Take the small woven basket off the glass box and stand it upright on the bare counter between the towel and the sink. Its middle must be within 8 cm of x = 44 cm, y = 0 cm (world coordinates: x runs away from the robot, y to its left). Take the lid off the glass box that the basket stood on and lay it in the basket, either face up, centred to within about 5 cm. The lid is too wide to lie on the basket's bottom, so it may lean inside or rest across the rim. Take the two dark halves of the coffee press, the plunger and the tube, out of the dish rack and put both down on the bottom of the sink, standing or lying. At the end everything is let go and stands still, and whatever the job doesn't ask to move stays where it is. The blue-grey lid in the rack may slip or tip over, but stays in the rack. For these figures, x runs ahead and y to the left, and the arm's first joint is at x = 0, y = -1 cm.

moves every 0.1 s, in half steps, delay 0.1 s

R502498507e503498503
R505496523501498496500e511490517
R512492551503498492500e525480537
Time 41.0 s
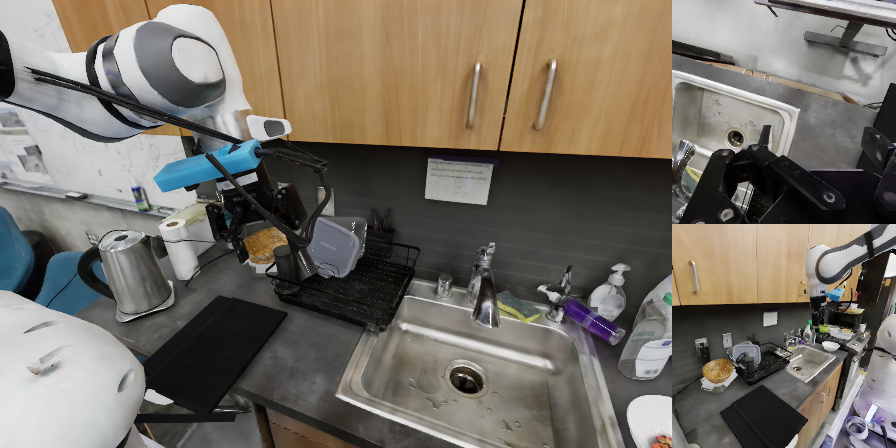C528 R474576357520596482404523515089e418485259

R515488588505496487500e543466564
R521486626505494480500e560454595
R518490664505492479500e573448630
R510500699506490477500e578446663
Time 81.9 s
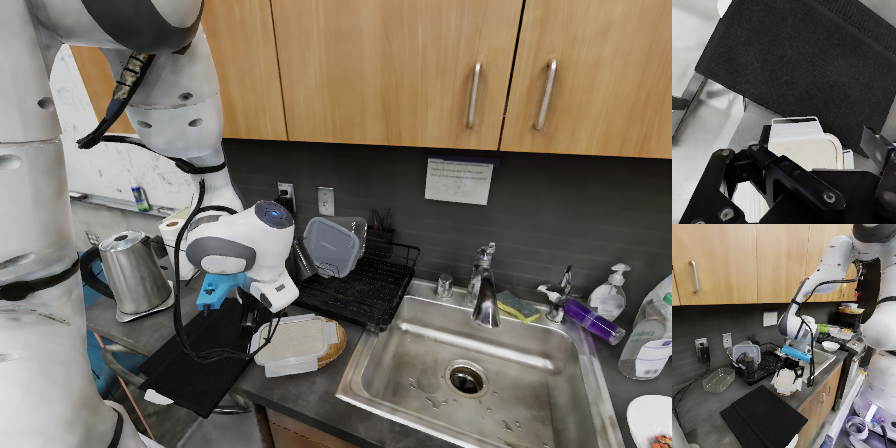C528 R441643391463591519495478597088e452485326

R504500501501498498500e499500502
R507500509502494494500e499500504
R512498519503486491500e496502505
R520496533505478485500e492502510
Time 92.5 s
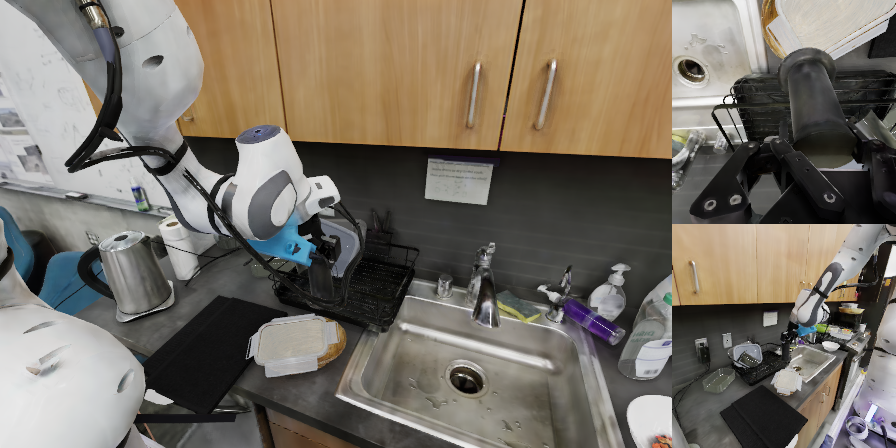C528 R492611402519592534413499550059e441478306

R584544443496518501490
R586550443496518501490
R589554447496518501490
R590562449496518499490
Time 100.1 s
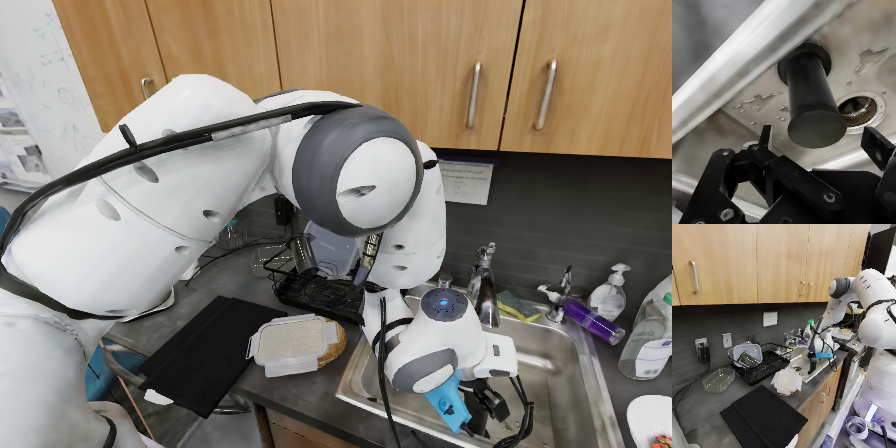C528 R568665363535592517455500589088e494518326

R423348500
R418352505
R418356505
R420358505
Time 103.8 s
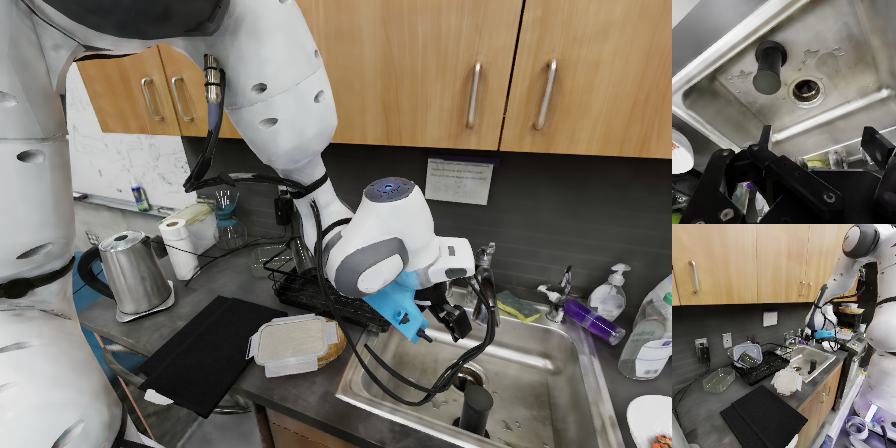C528 R546628373531593519440504580088e462487322

R408492603479412495500e471492509
R395488609477402494500e468490508
R384486607475394491500e462488506
R374482604476388489500e459486502
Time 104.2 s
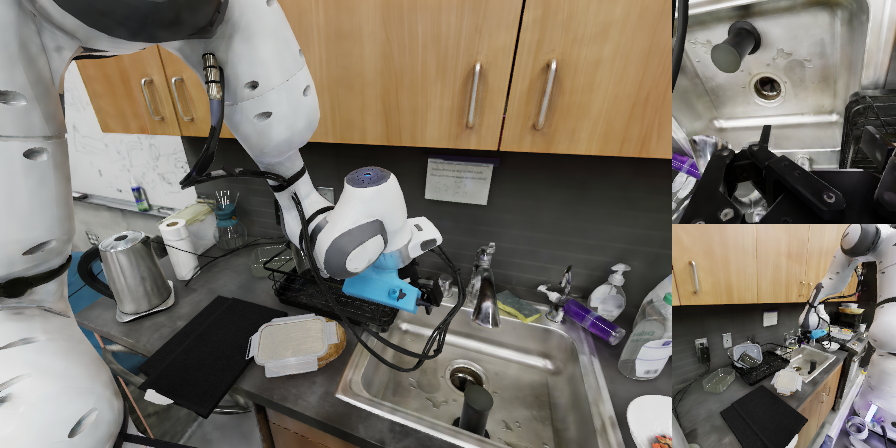C528 R531629390524595521411513543088e459487325

R368478597477382488500e458486500
R362476589477380488500e457484495
R361474580477380486500e456484493
R363474570478384484500e458484492
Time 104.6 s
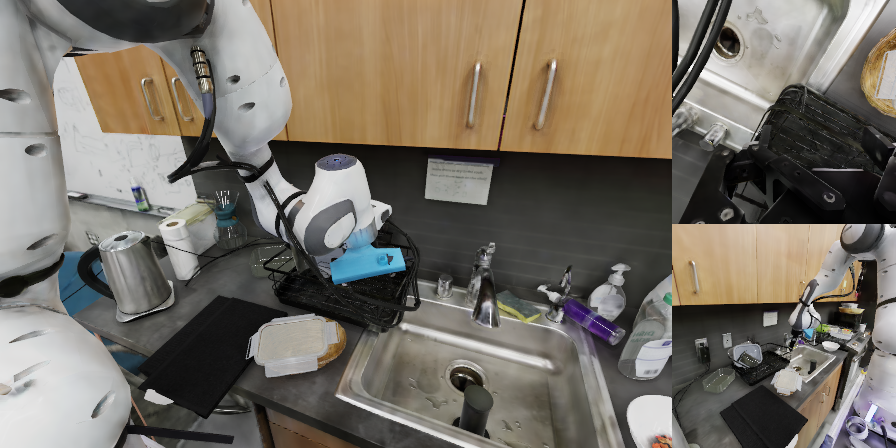C528 R511628407515596523403519483088e454487327

R369474560481388483500e459486490
R377476548483394483500e462486489
R389476537484404484500e466486488
R403478527486414486500e469488487
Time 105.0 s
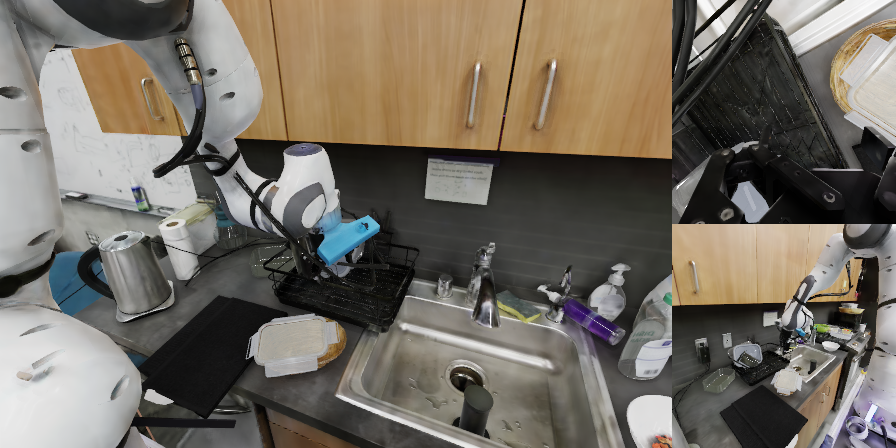C528 R488626418509597521432522430088e448486328

R419478518488428487500e473488486
R439480510489442488500e478488484
R461480501493460491500e484490484
R480482495496476494500e489490483
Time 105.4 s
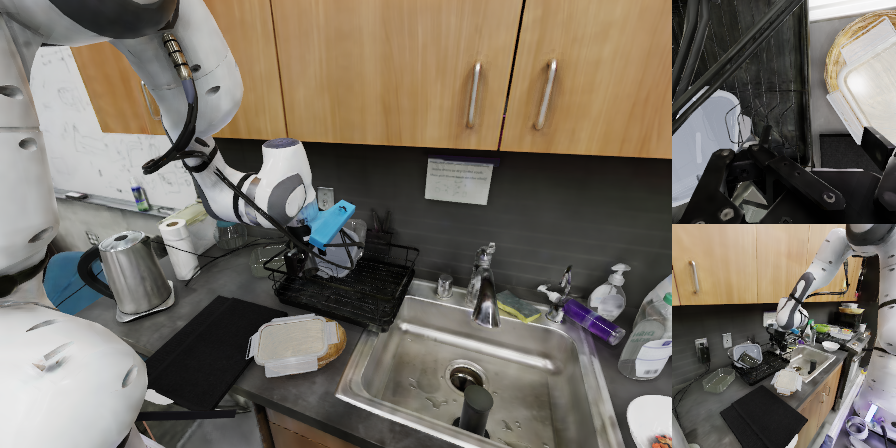C528 R479625421507598520455521413088e446485328

R494484492498488495500
R500486489498494495500
R500486489498496495500
R500486489498496495500
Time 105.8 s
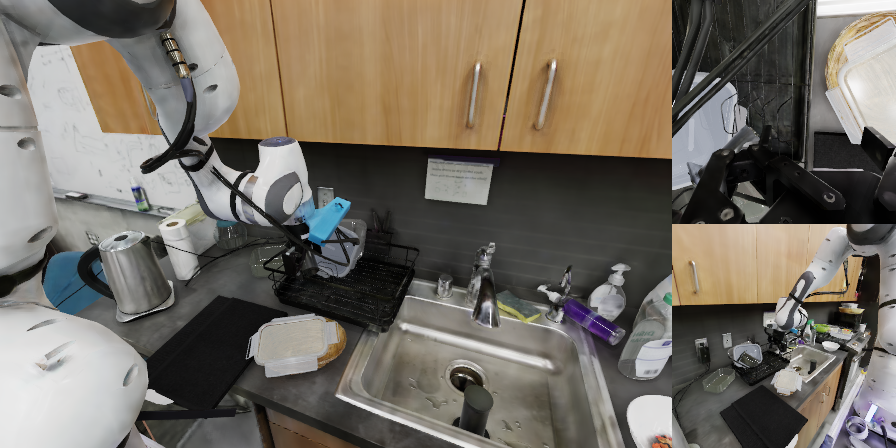C528 R478625421507598520458521412088e445485328

R500486489
R500486489
R499490491
R499496491
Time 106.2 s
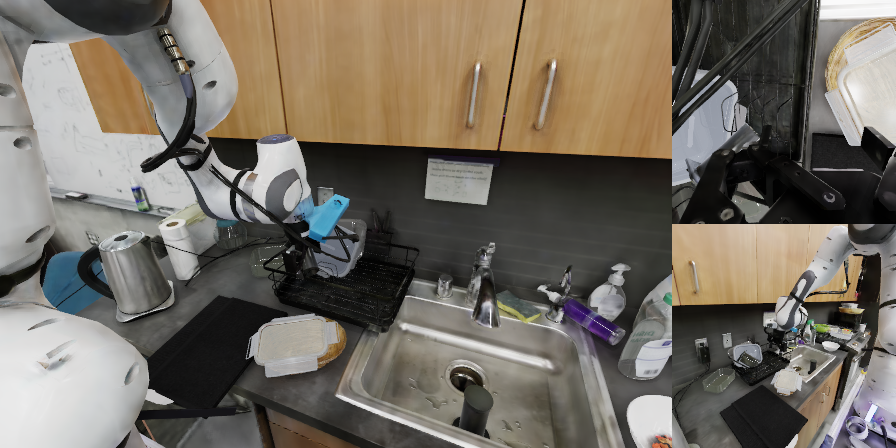C528 R479623421509598519461521410088e445484327

R498500493
R498502495
hold
hold
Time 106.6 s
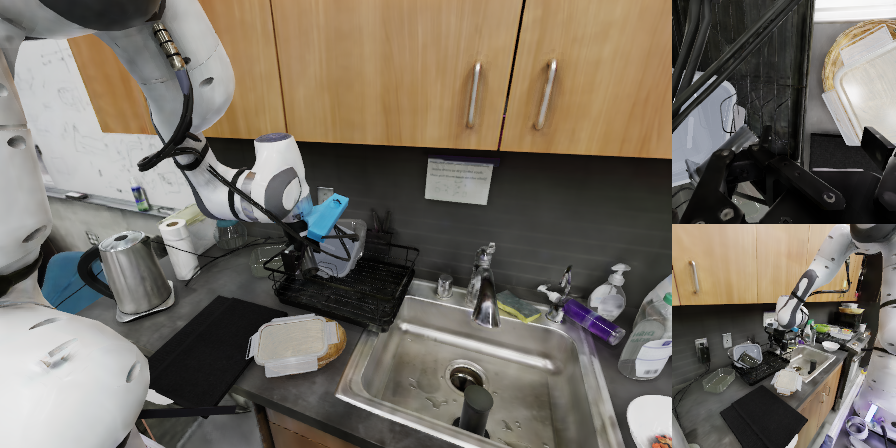C528 R478623419509598518460521411088e444484326

hold
hold
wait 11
R504526508502500501460
R504546512500500500460
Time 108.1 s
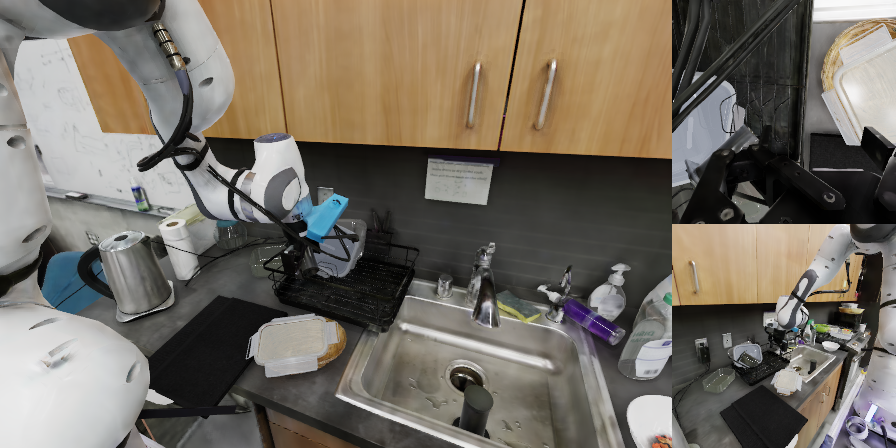C528 R478623420509598519459521411085e445484327

R505564515499500502460
R507570515499500502460
R509564518499500502466
R510554519500500500475
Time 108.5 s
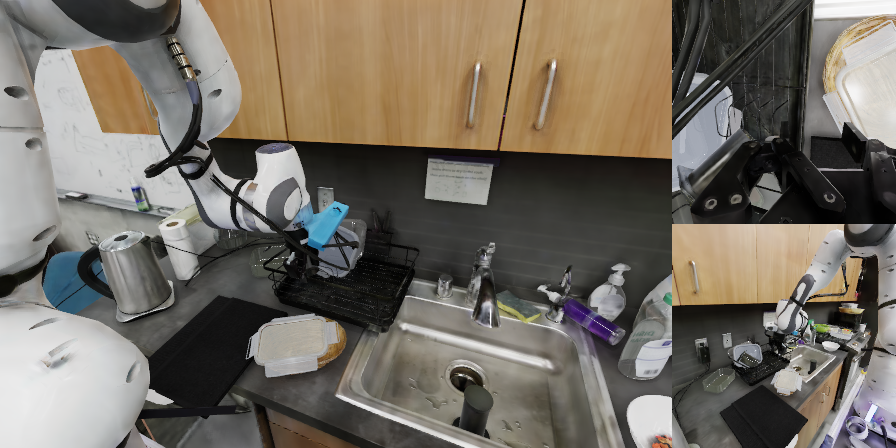C528 R478630420509598519460521411048e446487331

R510544519500500500484
R509538516500500500493
R509534516
R508532513
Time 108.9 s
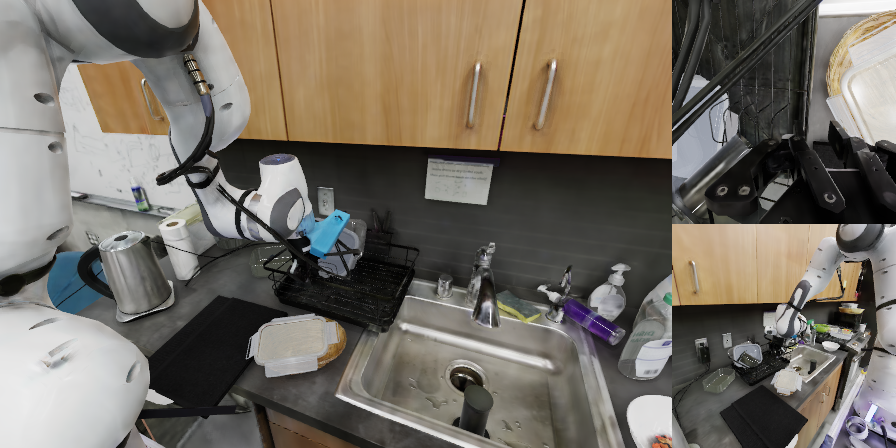C528 R479634421509598519460521411032e447489335

R508532513
R509530512
R509526512
R507522511
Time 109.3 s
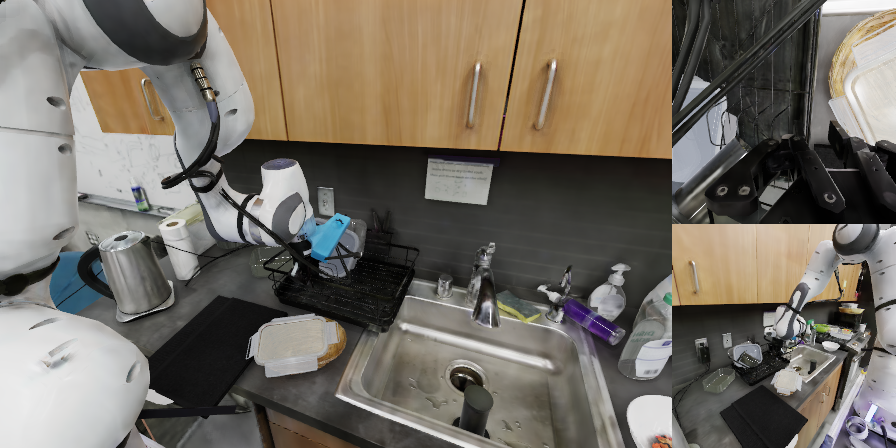C528 R479637422509598519460521411032e448491337

R507518509
R506516508
R506514508
R506514508
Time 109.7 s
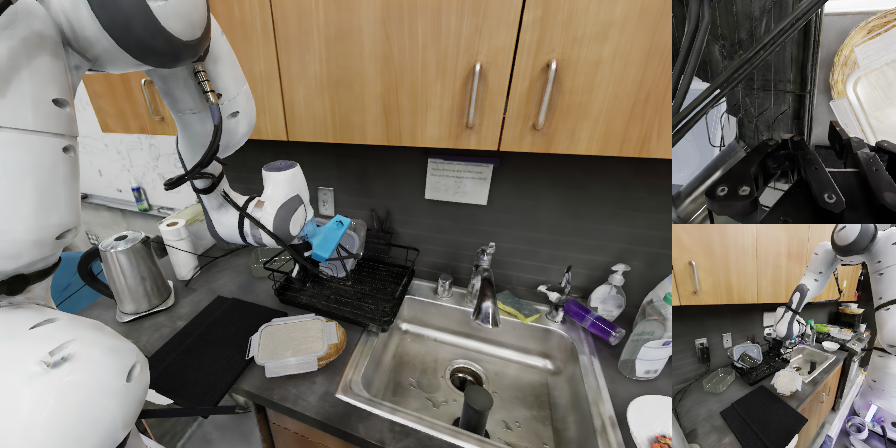C528 R479637422509598519460521411032e449491338

R506512506
R504510506
R503506503
hold
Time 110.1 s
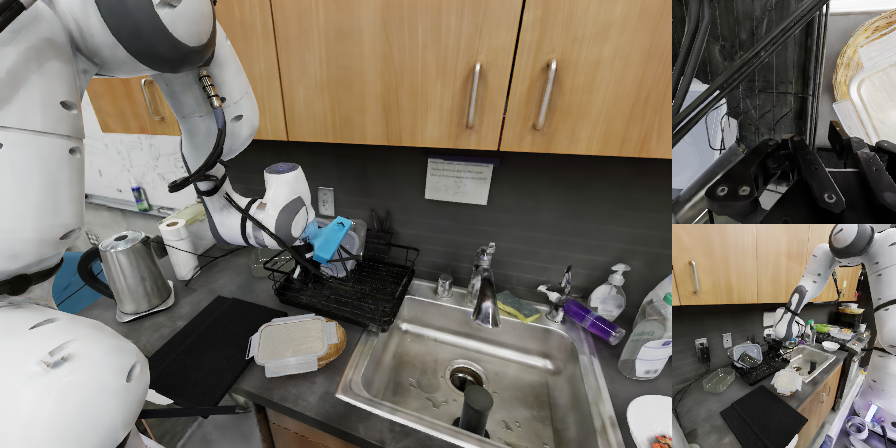C528 R480639423509598519459521411032e449492339

hold
R499496497
R499496497
R499496497
R499496497
R499496497
R499496497
R499496497
R499496497
R499496497
R499496497
R499496497
R499496497
R499498496
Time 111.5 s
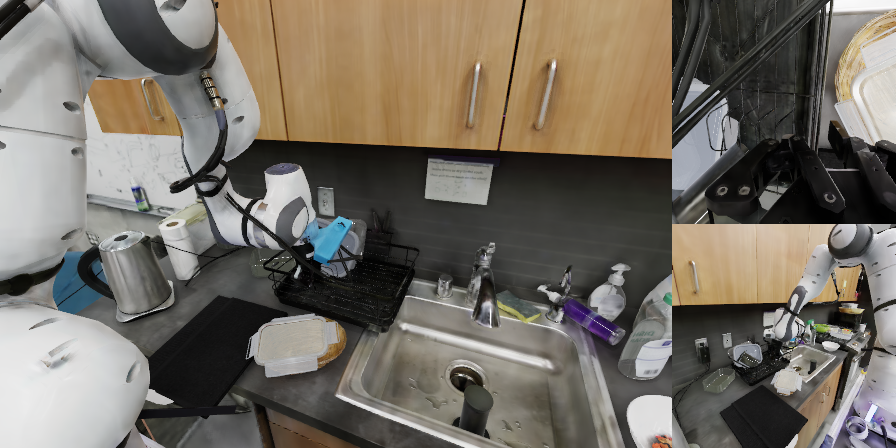C528 R480639424509598519459521411032e449493340

R499500496
R498500495
R498500495
hold
hold
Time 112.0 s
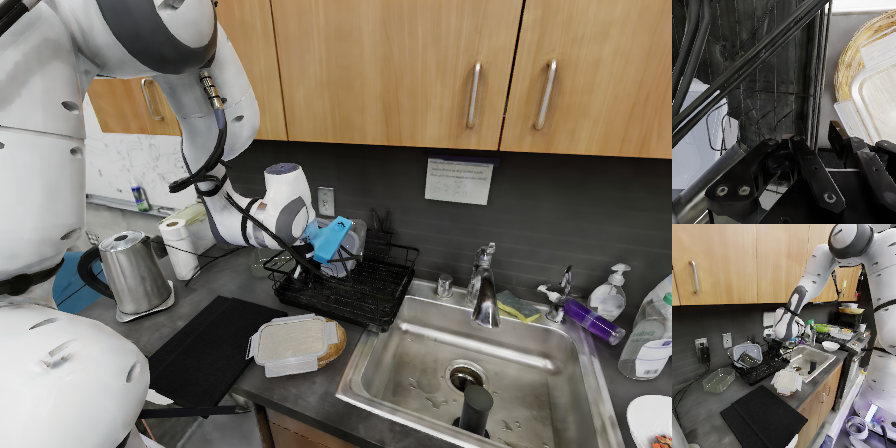C528 R480639423509598519459521411032e449492339

hold
hold
hold
R500500500500500500468
R500500500500500500468
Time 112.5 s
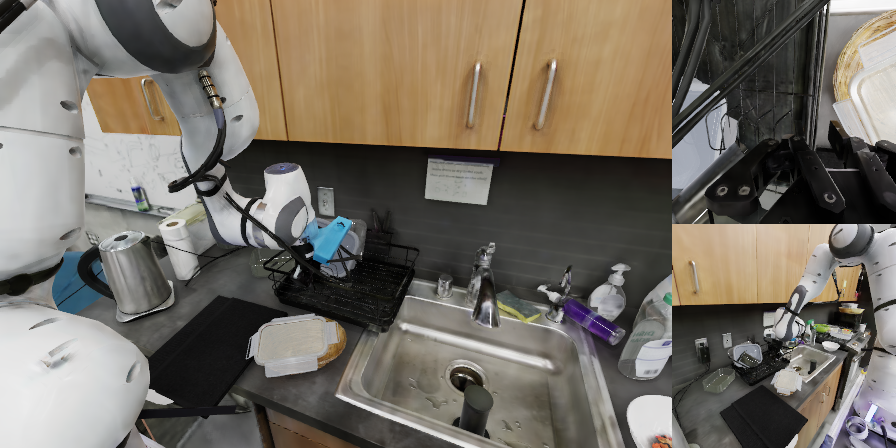C528 R480639423509598519460521411024e449492339

R500500500500500500472
R500500500500500500481
R500500500499500502490
R501502498499500502494
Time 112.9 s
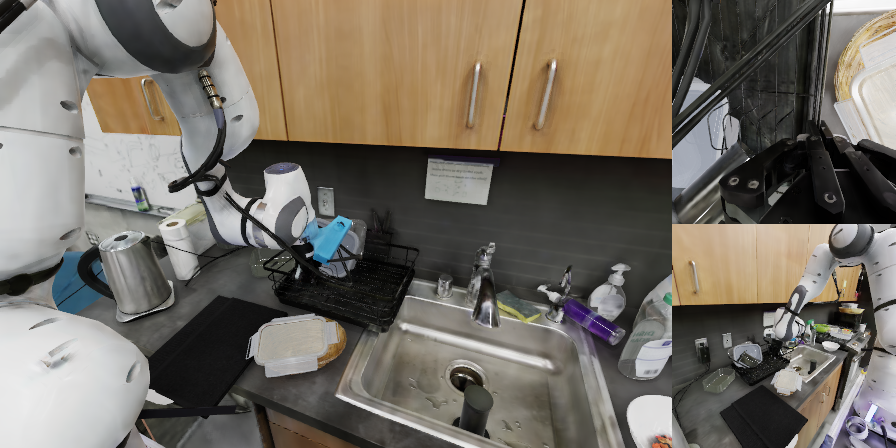C528 R480639423509598519460521411006e449492339

R502498505499500502494
R504494512499500502494
R508496520
R510498527
R510506527504500499494
R509516529510502497494
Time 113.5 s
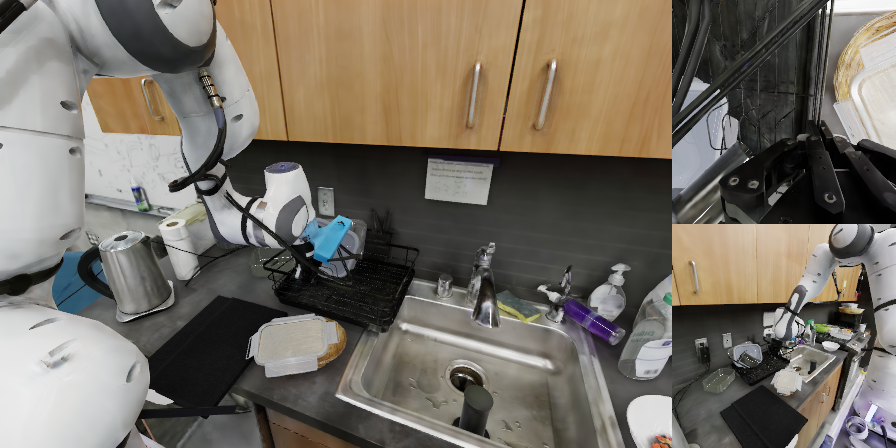C528 R480639423509598519460521411006e449492339

R508524526512502496494
R507530524515502495494
R507532524513502494494
R506536519512502496494
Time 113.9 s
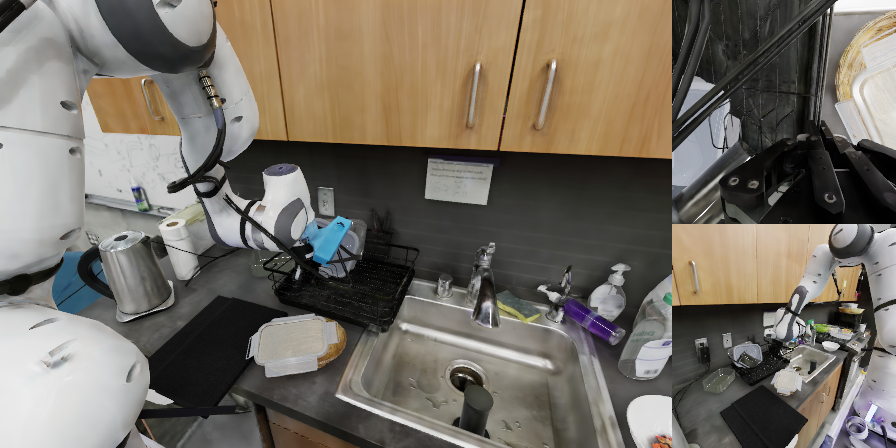C528 R480639423510597523461525412007e449492339

R505542517510502495494
R504546514510502495494
R502552511508502494493
R501558509508502496493
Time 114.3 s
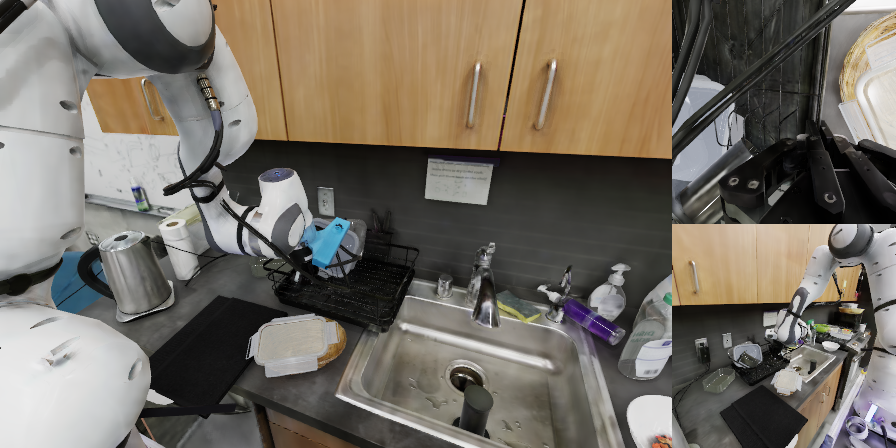C528 R480639423512596527461529413007e449492340

R501558509505502498493
R501558509
R501558509
R501558509
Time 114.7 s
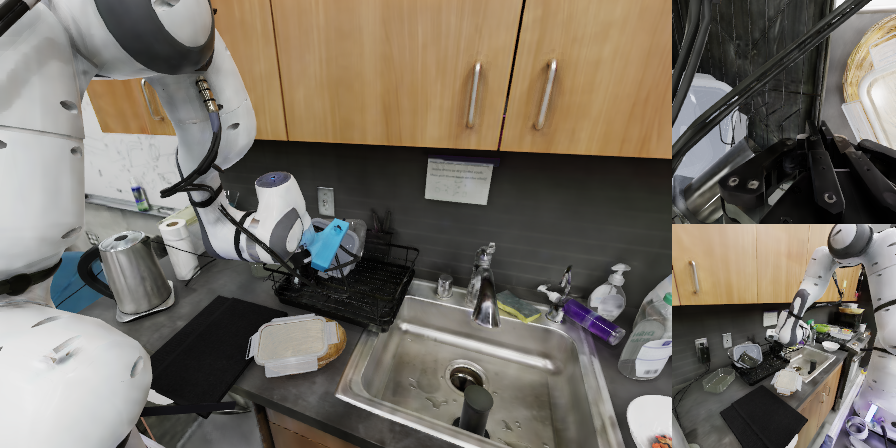C528 R480639424513595529462532413007e448493340

R499558508
R499558508
R499558508
R499558508
R499558508
R501544509496502501493
R501530509493502502493
R501520509492502504493
R500510511490502505493
R500512511490502503493
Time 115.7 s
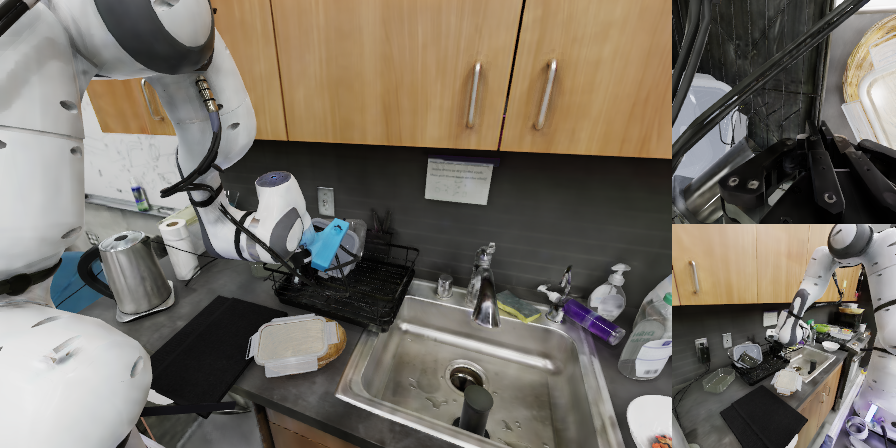C528 R480639424512595527462530413007e448492340

R500512511493502502493
R500512511
R500512511
R500510511
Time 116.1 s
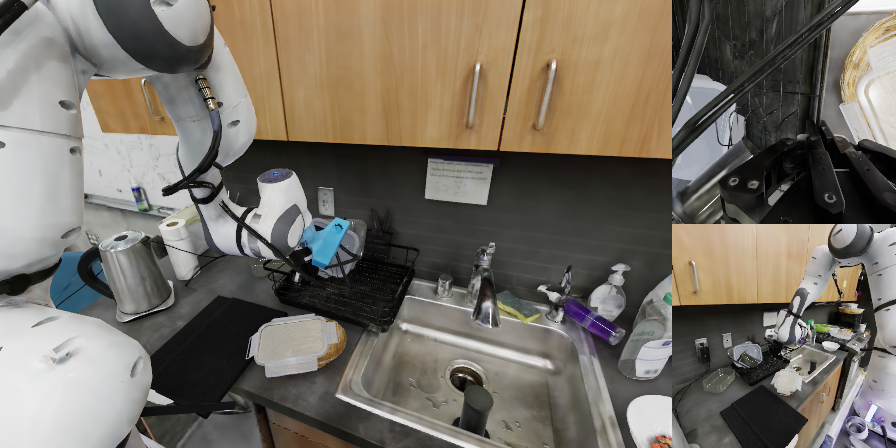C528 R480639423512596526461529412007e448492340

R500510511
R500510511
R500510511
R500510511
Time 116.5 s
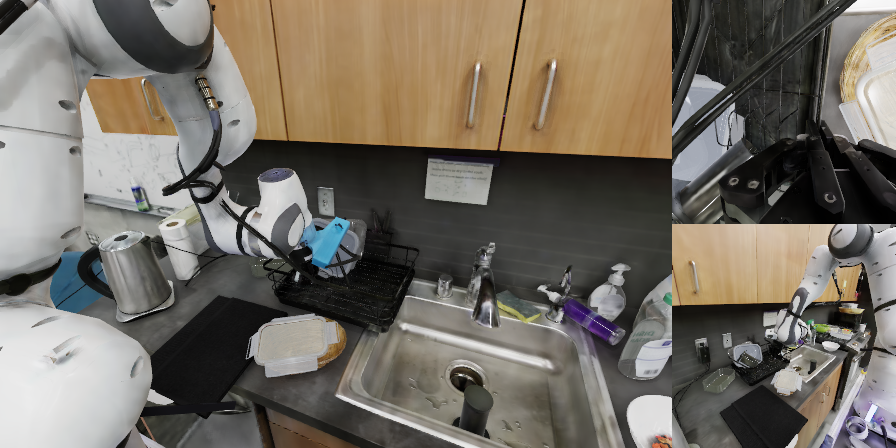C528 R480639423512596525461528412007e448492340

R502498513497502503493
R502484513492502504493
R504474518492502506493
R507464524492502506493
R508462531496502505494
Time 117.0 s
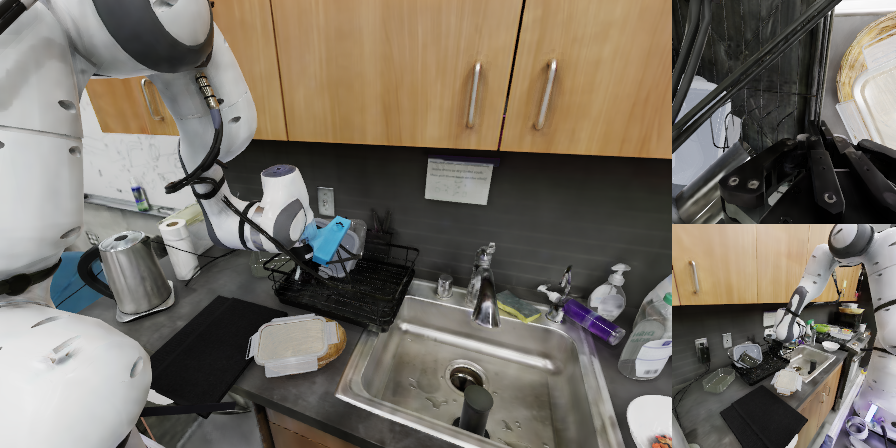C528 R480638423510597520461522411006e448492339

R511464536
R512468538
R512474538
R512476543504502499494
